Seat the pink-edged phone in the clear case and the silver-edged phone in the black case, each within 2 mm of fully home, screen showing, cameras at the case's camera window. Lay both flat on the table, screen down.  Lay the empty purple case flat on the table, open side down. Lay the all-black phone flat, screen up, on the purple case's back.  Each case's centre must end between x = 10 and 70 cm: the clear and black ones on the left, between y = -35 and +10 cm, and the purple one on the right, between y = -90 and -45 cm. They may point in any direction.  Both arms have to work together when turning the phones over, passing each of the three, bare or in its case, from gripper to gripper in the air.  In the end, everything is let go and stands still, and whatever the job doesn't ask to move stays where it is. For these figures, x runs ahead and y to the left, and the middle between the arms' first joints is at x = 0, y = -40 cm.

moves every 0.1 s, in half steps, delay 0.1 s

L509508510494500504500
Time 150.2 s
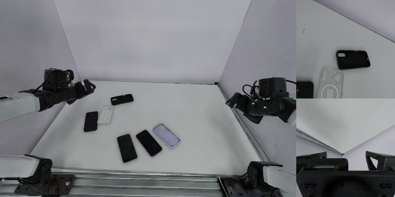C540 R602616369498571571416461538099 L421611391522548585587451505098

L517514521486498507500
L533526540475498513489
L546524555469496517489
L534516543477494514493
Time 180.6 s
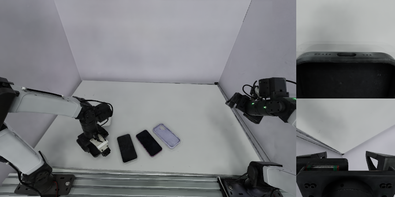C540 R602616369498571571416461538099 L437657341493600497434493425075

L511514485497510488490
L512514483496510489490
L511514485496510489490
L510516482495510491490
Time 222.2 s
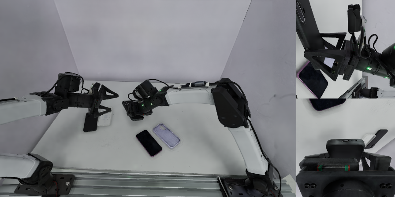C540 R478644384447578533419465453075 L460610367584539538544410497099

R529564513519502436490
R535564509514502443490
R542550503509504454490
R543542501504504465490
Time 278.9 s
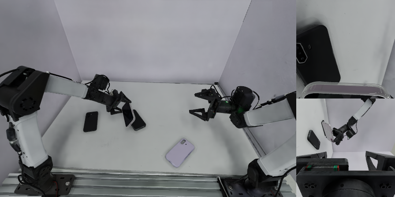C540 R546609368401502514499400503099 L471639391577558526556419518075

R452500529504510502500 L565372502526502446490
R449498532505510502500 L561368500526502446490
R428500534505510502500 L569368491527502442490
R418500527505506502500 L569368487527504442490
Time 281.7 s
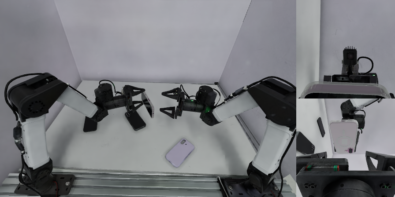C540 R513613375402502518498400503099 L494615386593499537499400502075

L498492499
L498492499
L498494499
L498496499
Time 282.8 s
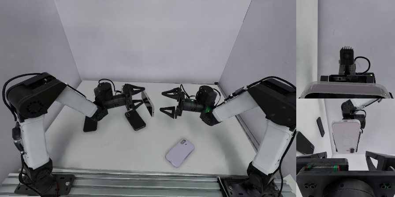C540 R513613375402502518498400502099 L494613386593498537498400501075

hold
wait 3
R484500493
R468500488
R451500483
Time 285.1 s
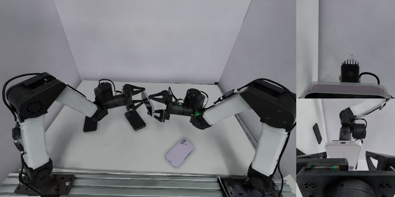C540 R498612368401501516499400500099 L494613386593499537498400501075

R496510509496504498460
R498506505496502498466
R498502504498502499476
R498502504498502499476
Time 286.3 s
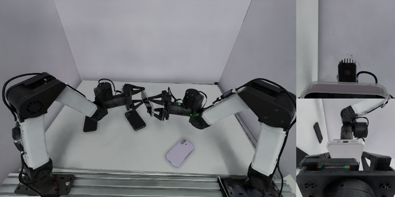C540 R497614370402502518498400502075 L494613386593498537498400500087

R501488498 L501506498
R502488496 L501506498
R502488496 L501506498
R502488496 L501504498
R502488496 L482504492
R500488496 L463504486
R500488496 L435508478498500505500
R500488496 L414510471497500512500
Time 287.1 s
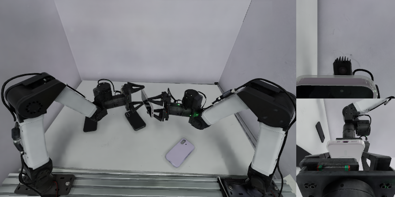C540 R497615370402504519497400503075 L493613385593498536498400500099

R500488496 L424510480496500514500
R494496493506496496490 L426526485492502527500
R489504491510496487490 L430548485485504539500
R481518489516496472490 L419570486479502554500
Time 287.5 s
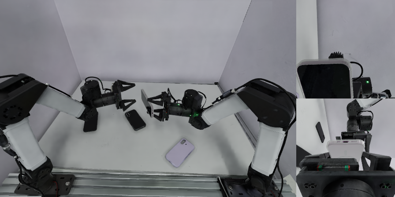C540 R497615370402504518496400503075 L482608383593500538501400496099

R473528486523494462490 L412580486474502560500
R469532482527494453490 L415588485471502566500
R470536483531496450490 L415588485470504570500
R475544487530498446490 L412588481470504570500
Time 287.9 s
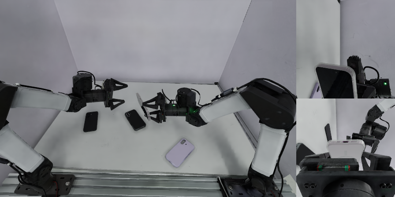C540 R492620367403518515481402495075 L470610384589522540525403499099

R479550489531498444490 L408586475468502569500
R482554490530498441490 L404586471468500569500
R482554490530498441490 L402582470470500570500
R484560491530498441490 L397576470470500570500
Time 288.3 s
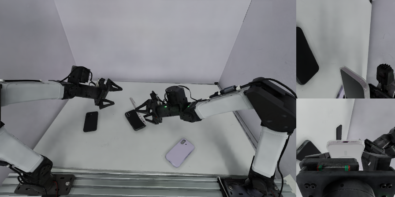C540 R486624365409538516459410482075 L459616385579549538551414505099

R485570489529498439490 L395574470471500570500
R489584491526498435490 L394576469470498570500
R491592492525498432490 L394584467467498571500
R494590493525498432490 L392584468465498570500
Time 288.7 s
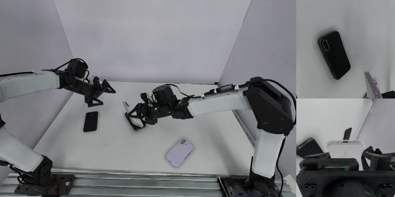C540 R480629362419555520441425469075 L447619385561570537573432509099

R496584494526498435490 L389578469465498570500
R499578493526500435490 L388570471468496569500
R499576493527500433490 L387566468468496569500
R501574494527500433490 L387564468470496570500
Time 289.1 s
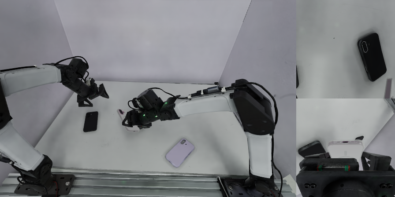C540 R474638360434571525426446460075 L435625386538587533589456514099

R504574495528500431490 L385560467470496570500
R511576496528500431490 L396554468471496561500
R515576496529500430490 L409546469472496553500
R522576499526500435490 L433534469475496537500
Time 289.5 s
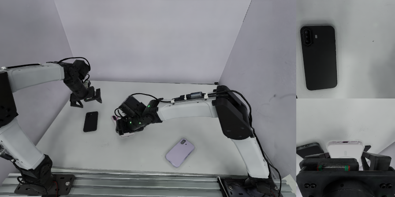C540 R468645357451581533417470453075 L424630386513595528597482516099

R529574499521502442490 L450528469478496525500
R540560504516502453490 L463524469479496517500
R544552508513504464490 L469522471481496514500
R544544510510504472490 L473522471482496512500
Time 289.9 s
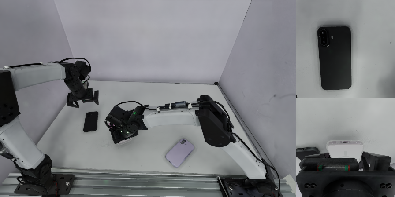C540 R465653355466586538415489449075 L420631385504596526598491517099

R536540512510504478490 L475522472480496511500
R535544511509504480490 L479520473483498510500
R535546511507502479490 L485516478486498507500
R533546510508502482490 L492508483492500503500
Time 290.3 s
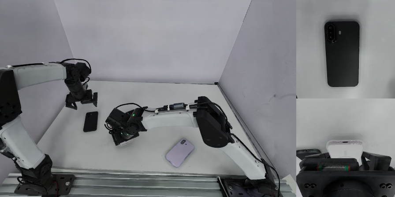C540 R466656355469586540414492449075 L418633383500598521598496518099

R531546509508502482490 L497502492
R531548509507504484490 L500502496
R531546509507504484490
R533540510507504484490
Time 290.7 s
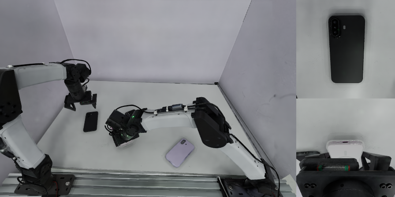C540 R466658355469586540414493449075 L417634382499598518598498519099

R531534509507504484490
R531530509507504484490
R531530509507504484490
R531530509505504483490
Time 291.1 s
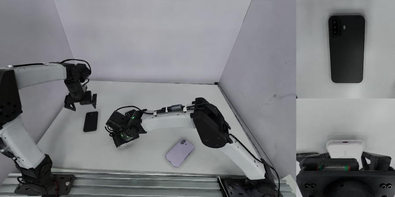C540 R467659356470586541414494449075 L417634382499598518598498519099

R529528508505502485490
R524522504503502488490
R520512500502500490490
R512502499
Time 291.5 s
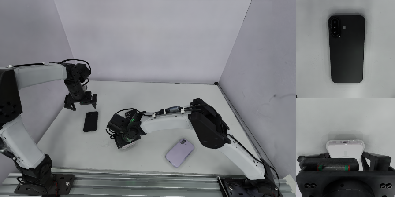C540 R469663356475587543413499450075 L417634382499598518598498519099

R504496500
R500496500
R500496500
R498494499
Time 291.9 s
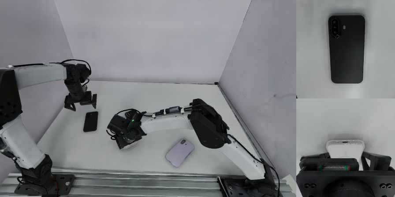C540 R471663357477587543413502450075 L417634382499598518598498519099

R496494498
R496494498
R496494500
R497494501
R496494500
R496494498
R496498498 L499526513
R496500500 L496552524
R497502501 L494560528
R497504501 L493578536
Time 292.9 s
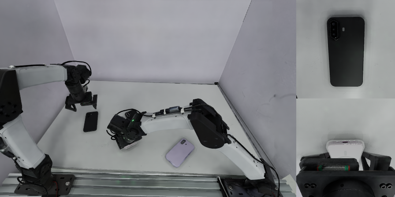C540 R471663357477587543413502450075 L417637383499598519598498518099

R496506500 L492584542500498500500
R496506500 L493572541
R496508500 L492576542503498499495
R496510500 L493578545503498499495
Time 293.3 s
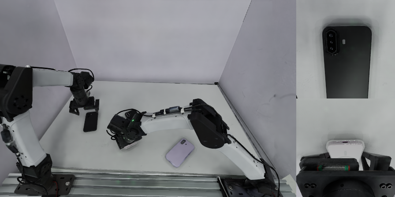C540 R471663357477587543413502450075 L416649388498598517598498519098

R496510500 L494570539
R496510500499500502525 L496570529
R496510500499500502525 L496560520
R496510500499500502523 L498552514
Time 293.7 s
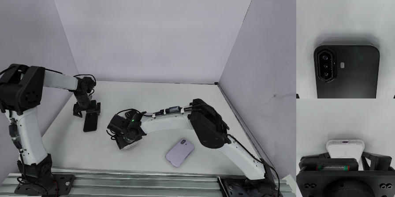C540 R470663357477587544413502450098 L415659392498598518598498519094

R499512497 L498550510
R503500497 L497542507
R506486496 L498534505
R506458496 L498524505
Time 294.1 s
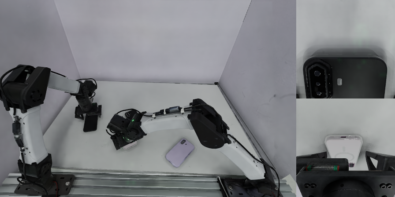C540 R470663357475586544413501450098 L415663393498598519598498519094

R506430496 L497522501
R505402498 L496522498
R508388497 L495522496
R513404495 L496522494
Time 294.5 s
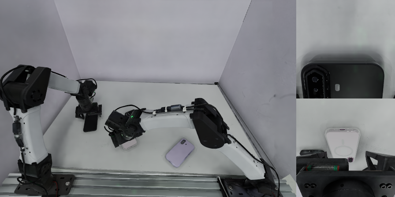C540 R468657357476586544413501450098 L415663394499598521598497519094

R522404494494500504500 L496522494496498500460
R531408494492500508500 L496522494496498500460
R529420493490500507500 L497520492494498499471
R534430497486500516500 L499516488494498499480
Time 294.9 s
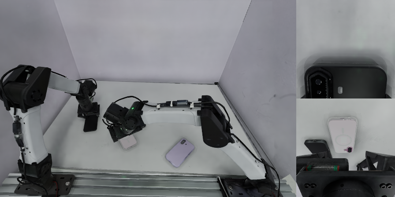C540 R469646357474586544413499450098 L415663394499598522598497519071

R538448503480500520500 L499516488494498499480
R543460506479500523500 L497516488494498499480
R523458508483500523500 L499516488494500499490
R509456504486500527500 L499516488494498499490
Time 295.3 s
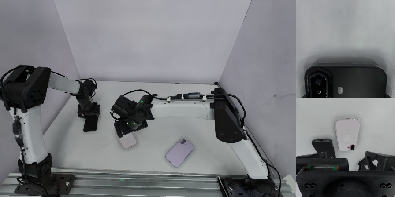C540 R475642358470587539413492451098 L415663394499598522598497519071

R503460499488498527500 L499516488494498499490
R510468498487498525500 L499514488494498499490
R512464503487500525500 L499516488494498499490
R510458507486500527500 L499516488494498499490
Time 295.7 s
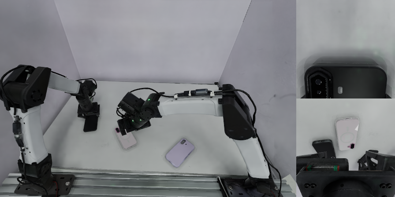C540 R477640358463586534414483451098 L415663394499598522598497519071

R509458504485500529500 L499514488494498499490
R506462501488498523500 L499516488494498499490
R501464498492500518500 L499516488494498499490
R496468498494500515500 L499516488494498499490
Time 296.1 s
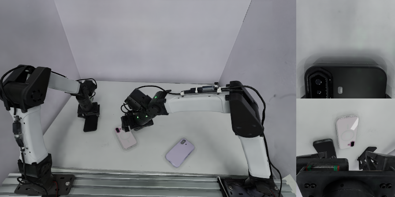C540 R479638359457585531416475452098 L415663394499598522598497519071

R500474496495500511500 L499516488494500499490
R502476495493500510500 L499516488494498499490
R502476495494500508500 L499516488494498499490
R503476499496500509500 L499516488494498499490
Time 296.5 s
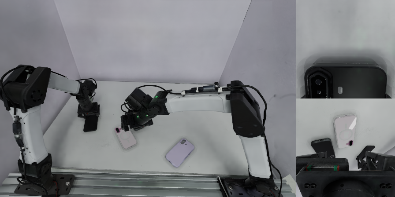C540 R478637358455584530417472452098 L415663394499598522598497519071

R501480503498500505500 L499516488494498499490
R501494503 L499516488494498499490
L499516488494498499490
R501508498 L499516488494498499490
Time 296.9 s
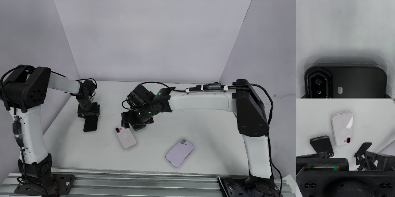C540 R478634359451582529418468453098 L415663394499598522598497519071

R501508498 L499516488494498499490
R500508500 L499516488494498499490
R501508498 L499516488494498499490
R501506498 L499516488494500499490
R501506498 L497516488494498499490
R500506500 L499516488494500499490
R500506500 L499516488494498499490
R515498505492500514500 L499500488494498499490
R532488507484500528500 L499484488494498499490
R545478513475500542500 L499454488494498499490
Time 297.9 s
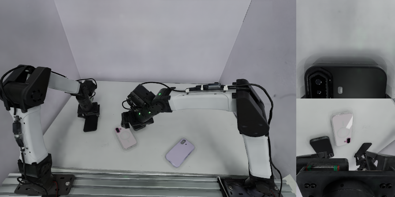C540 R479635358451583527418467453098 L415663394499598522598497519071

R541446520474502554500 L499426488494498499490
R510430517486500551500 L501426494
R503428508485496555500 L517408501502500490490
R504436500483494554500 L535398504509500480490
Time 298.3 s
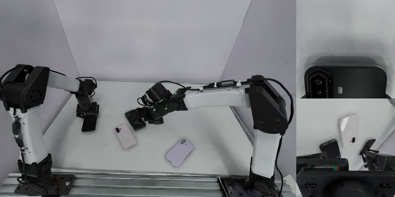C540 R489634362440577520423449462098 L415661392498599515598499519071

R522446499478494556500 L563398501509502465490
R530440511476496559500 L584402497511502455490
R514438508484496552500 L579420500510502458490
R510434502486494553500 L587426496508502456490
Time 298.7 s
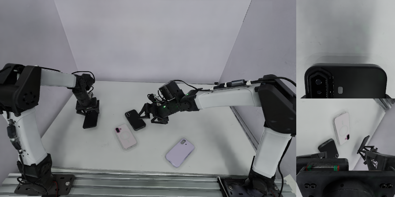C540 R495631364426566513434431471098 L420652391510598517597487519071

R512434499485492555500 L596426494510502452490
R512444497488492547500 L585432496510502456490
R520440504485494548500 L592426494512502453490
R522434505486492551500 L596426494512502448490
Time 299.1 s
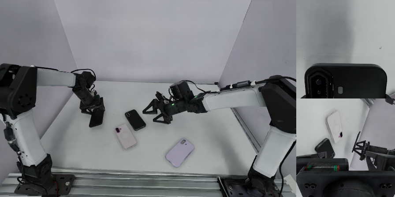C540 R499628365415552508448417480098 L430647390526595518594471517071

R519440497489492545500 L585434496509502454490
R524438500488492547500 L594428495512504448490
R527432499488492552500 L600422496511504444490
R522438494492492544500 L589426497513502451490
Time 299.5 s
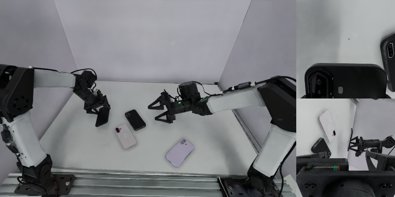C540 R503624367407537505463408489098 L439644388542589519588455516071

R529436499490492548500 L597418497512504447490
R530434500489492550500 L604414497514504443490
R528446497490492544500 L590418498514504449490
R525460498491492535500 L596412496513506445490
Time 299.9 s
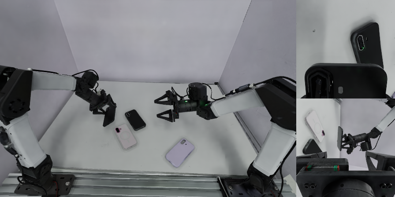C540 R508618369402518504482402497098 L449641386557580520578440515071

R520468494493492532500 L601406498515506441490
R515476491496492524500 L588410499514506447490
R513486490497494516500 L596404496514506443490
R508490492500494509500 L602396497516508439490
